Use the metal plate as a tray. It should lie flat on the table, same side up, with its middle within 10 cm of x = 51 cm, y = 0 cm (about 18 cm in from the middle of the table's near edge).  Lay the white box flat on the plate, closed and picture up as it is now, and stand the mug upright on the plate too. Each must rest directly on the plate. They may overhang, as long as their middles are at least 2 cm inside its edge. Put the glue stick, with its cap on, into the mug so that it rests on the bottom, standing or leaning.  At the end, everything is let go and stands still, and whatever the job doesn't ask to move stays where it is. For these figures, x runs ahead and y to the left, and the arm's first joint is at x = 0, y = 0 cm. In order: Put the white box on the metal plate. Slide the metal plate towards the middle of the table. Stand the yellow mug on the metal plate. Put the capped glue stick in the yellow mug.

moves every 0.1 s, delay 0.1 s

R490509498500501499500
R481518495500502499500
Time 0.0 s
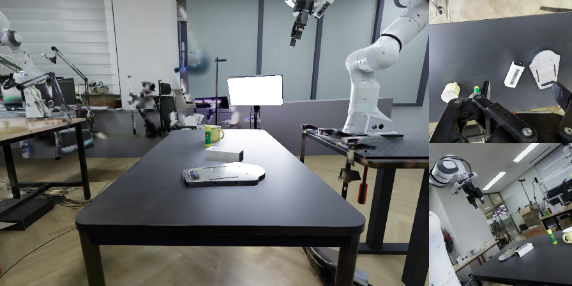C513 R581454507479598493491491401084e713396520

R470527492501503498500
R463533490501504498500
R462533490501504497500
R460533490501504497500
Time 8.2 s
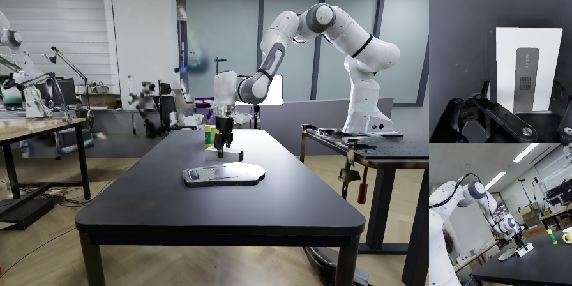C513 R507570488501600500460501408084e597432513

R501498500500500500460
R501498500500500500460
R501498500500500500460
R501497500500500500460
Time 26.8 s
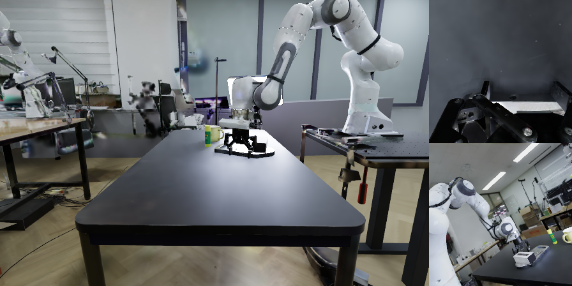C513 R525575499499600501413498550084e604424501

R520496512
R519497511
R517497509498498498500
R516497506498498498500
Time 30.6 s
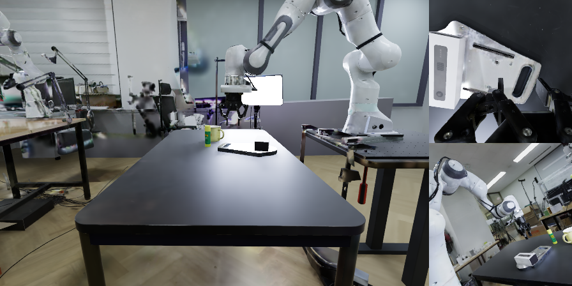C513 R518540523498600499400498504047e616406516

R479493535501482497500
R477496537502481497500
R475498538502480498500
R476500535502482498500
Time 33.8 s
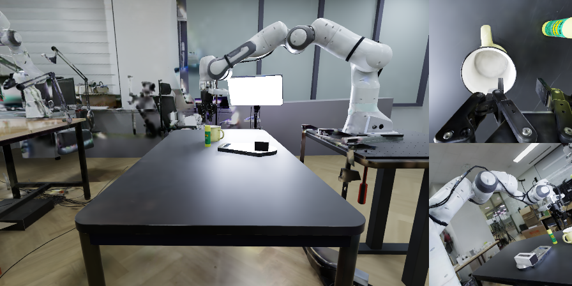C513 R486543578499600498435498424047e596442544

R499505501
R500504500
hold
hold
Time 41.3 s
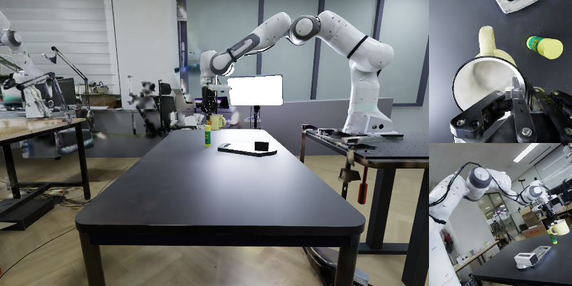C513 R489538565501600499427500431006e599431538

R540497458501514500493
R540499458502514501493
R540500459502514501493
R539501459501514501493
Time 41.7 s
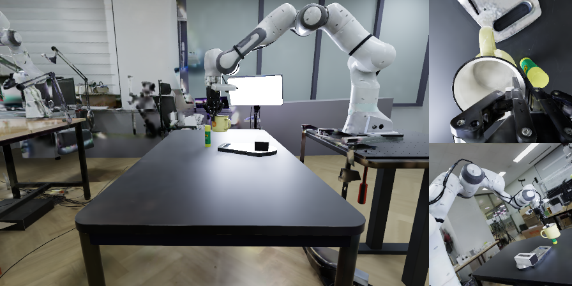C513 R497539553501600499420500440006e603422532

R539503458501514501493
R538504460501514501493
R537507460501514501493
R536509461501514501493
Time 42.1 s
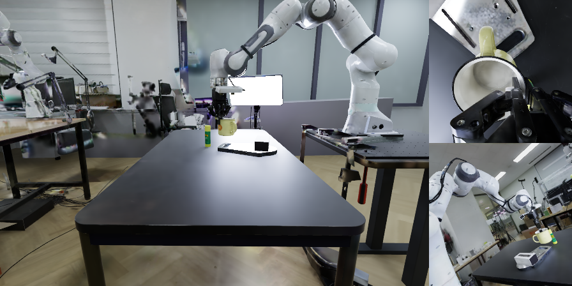C513 R504541540502600499413501450006e606417526

R532508467501512502493
R529509472501511502493
R525508478501510502493
R522507483501509501493
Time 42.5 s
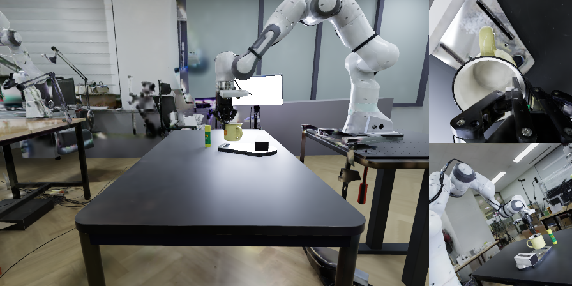C513 R510546530502600500409501459006e608414521

R518503489501507501493
R515503493500505502493
R512504495500504502493
R512505496500503502493
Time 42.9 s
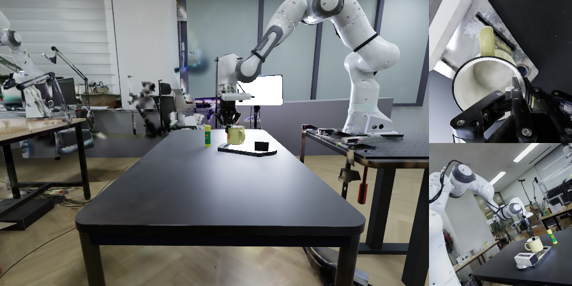C513 R513549527502600500407502463006e608414519

R511506496501503502493
R511506496501503502493
R511507496
R511508496
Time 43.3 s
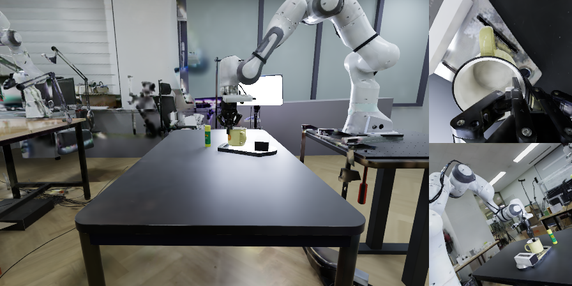C513 R515551526501600500407501464006e608414519

R510506497
R508504497
R507504497
R507504497
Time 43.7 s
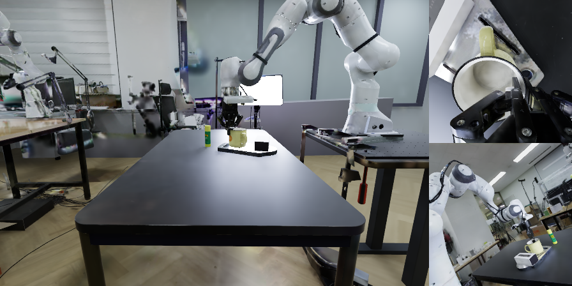C513 R516552526501600500407501464006e608414519

R507504497
R507504497
R507504497
R507504497
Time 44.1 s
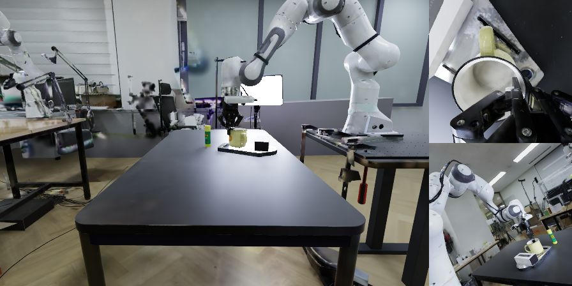C513 R516552526500600500406500466006e609413519

R506505497
R506505497
R506505497
R505505498
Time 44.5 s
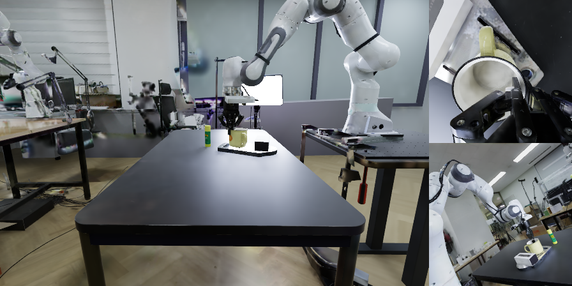C513 R516552526499600501406499466006e609413519

R505505498
R505505499
R504505499
R504505499
R504505499
R504505499
R504505499
R504505499
R504505499
R504505499
R504505499499500498527
R504504499499500498527
R504504500499500498526
R498499501500499500518
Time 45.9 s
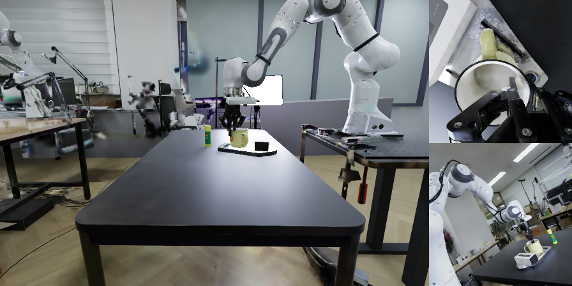C513 R519554525501600500406501466024e609413518

R495484501500499501509
R497472501
R498461501
R500453502
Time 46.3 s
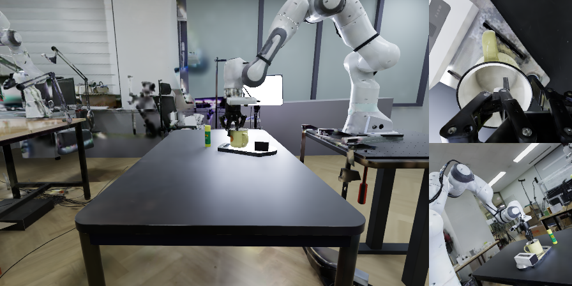C513 R518551525500600500406500466034e610411518

R501449504
R501449506
R492456515501499499532
R483463524502499499532
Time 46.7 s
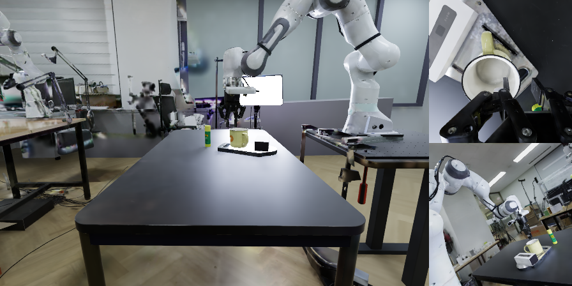C513 R517541524500600499406499467035e614407519

R472472532502499499529
R464480537502498499520
R462487537502497499512
R458494538502497499500
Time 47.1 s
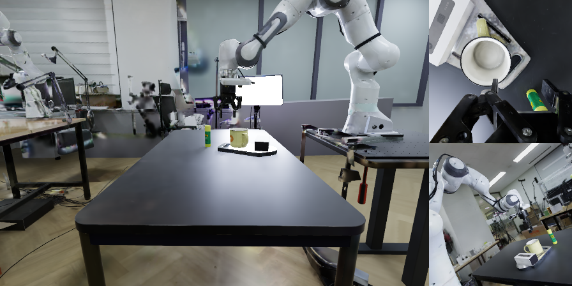C513 R511532530500600499405499468064e614407521

R456499538502497499500
R457501536501497499500
R455503536501497499500
R456504535501497500500
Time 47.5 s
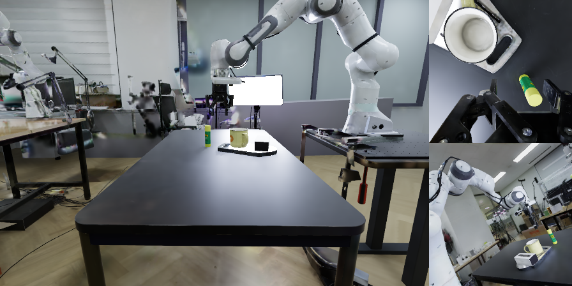C513 R502531539500600499405500469065e609413524

R462504529501497500500
R466505525500497500500
R471506521500497499500
R474505519500497500500
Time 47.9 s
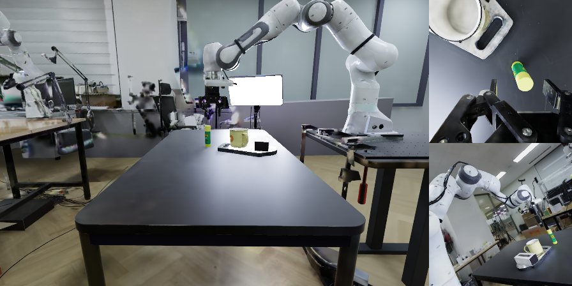C513 R493533546500600500405500468065e603422526

R478506516500497500500
R483507513
R486507511
R489505509
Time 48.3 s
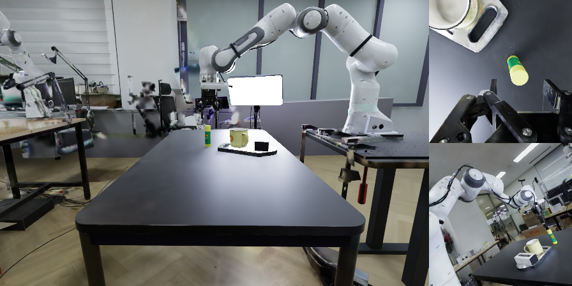C513 R489537549500600501405500468065e599428528

R491504508
R492504508
R493504507
R494502507
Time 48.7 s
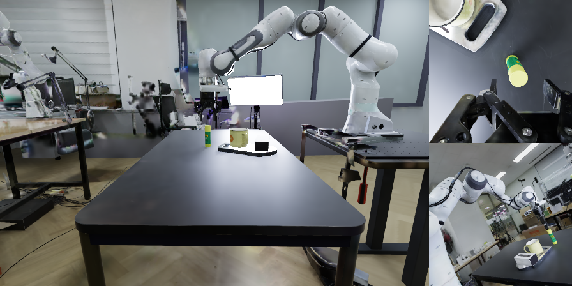C513 R488539549500600501405501468065e598430528

R494500507
R493497507
R493496507
R493495507
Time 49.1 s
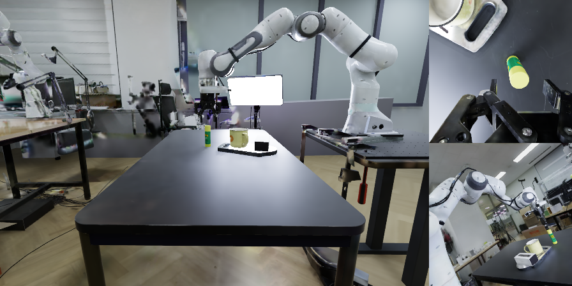C513 R488541549501600501405501468065e598431528

R494496507
R495497506
R497498504
hold
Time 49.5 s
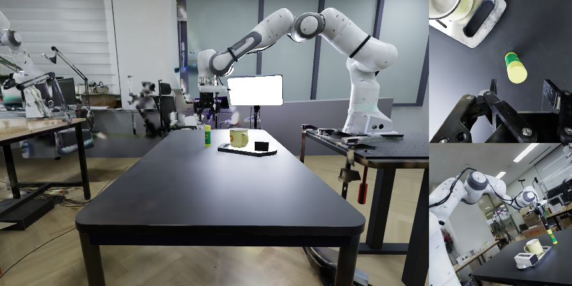C513 R486540551500600501406500466065e597432529

hold
R500500497
R501500498
hold
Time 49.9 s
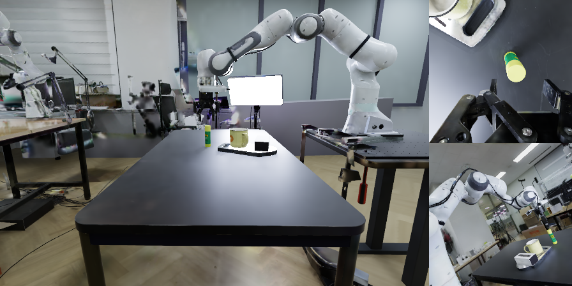C513 R486540551500600500406500466065e597433529

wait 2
R501510498
R501520495
R500528494
R499530495
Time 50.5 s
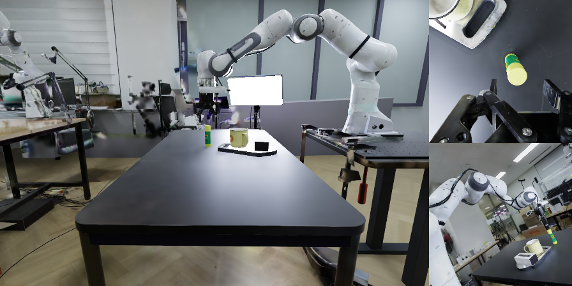C513 R487542550501600500406501465065e597433529

R497526497
R495521498
R495516498
R494513499
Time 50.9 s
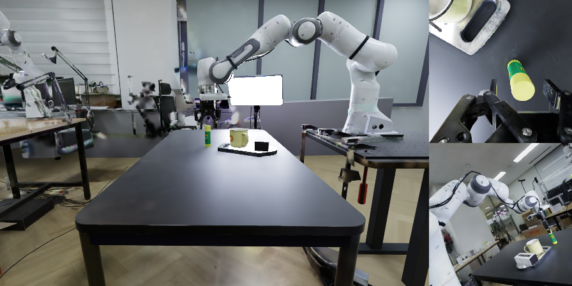C513 R488550549502600499406502465065e595437529

R494511499
R495510499
R497509499
R498509498
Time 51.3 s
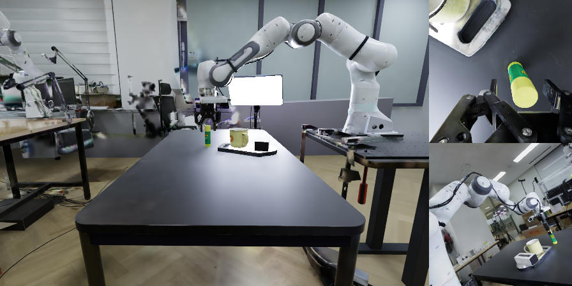C513 R488553549502600499406502465065e595439529

R499507498
R499505499
R499503499
R499502499
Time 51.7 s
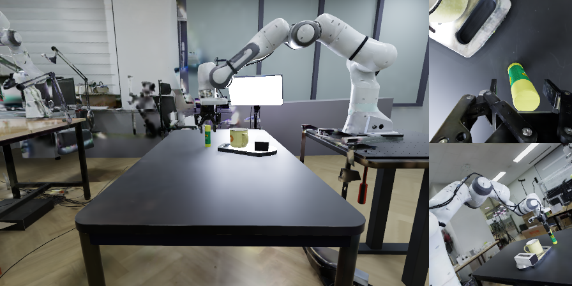C513 R488555549502600499406502465065e594439529

R499502499
R499502499
hold
hold
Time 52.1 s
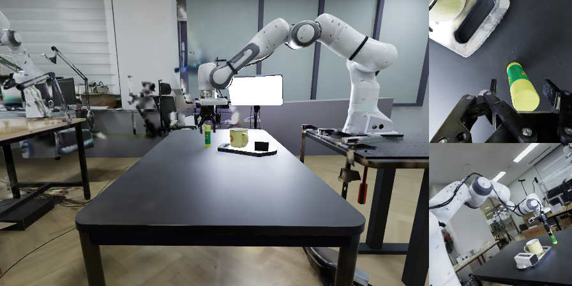C513 R487555549501600500406501465065e594439529

R501499498
R501498499
R501497500
R501497501
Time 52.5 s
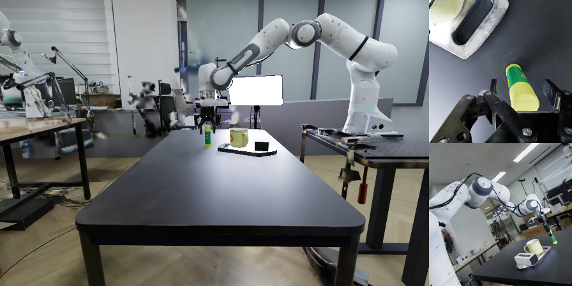C513 R487556549500600500406500465065e594439529

R502497501
R502497502
R502497502
R502498501
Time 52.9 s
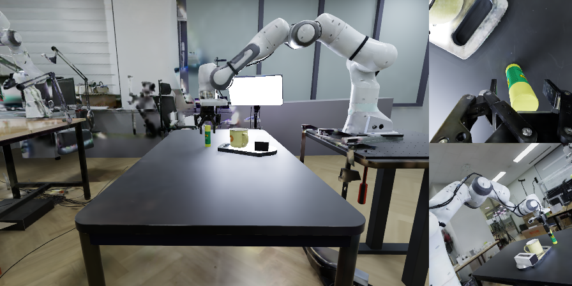C513 R487556549500600500406500466065e594439529

hold
hold
hold
hold
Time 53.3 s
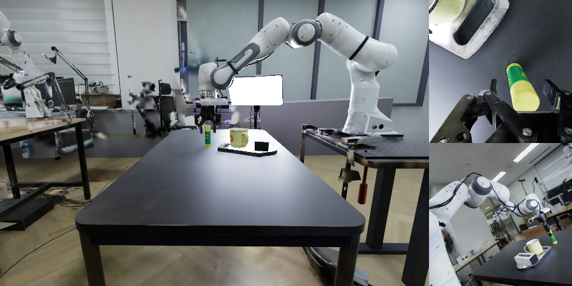C513 R488555549500600500406500466065e594439529

hold
hold
R499500501500500500460
R499500501500500500460
R499500500500500500460
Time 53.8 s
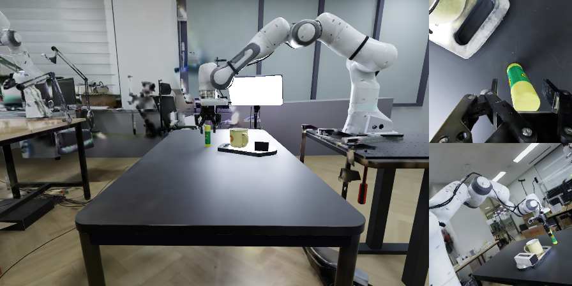C513 R488555549500600500406500466058e594439529

R499500500500500500460
R499499500500500500460
R499499500500500500464
R499492500500500500469
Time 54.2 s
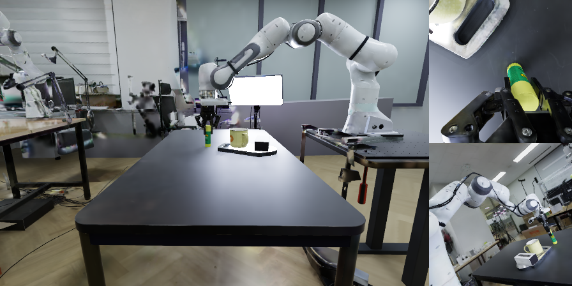C513 R488555549500600500406500466030e595438529

R499485500500500500469
R500471500500500500469
R501459500
R503466500
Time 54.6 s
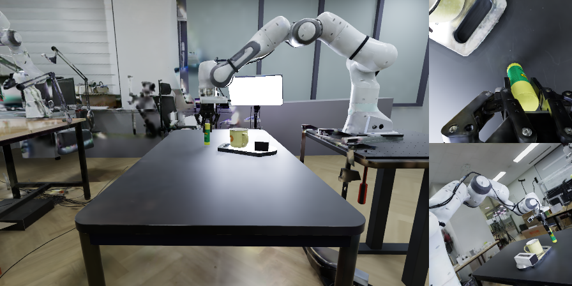C513 R487551549499600500406499466030e595437529

R505477499
R507491499
R507500500
R506503500
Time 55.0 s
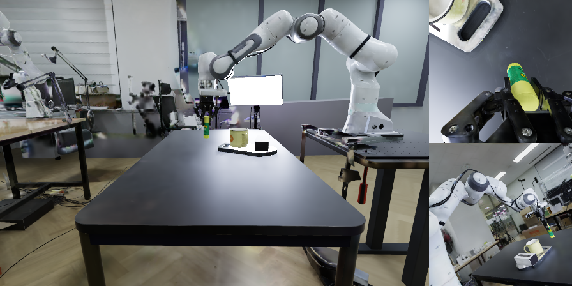C513 R486544549499600500406499466030e597433528

R505502501
R503500501
R502499501
R501498501
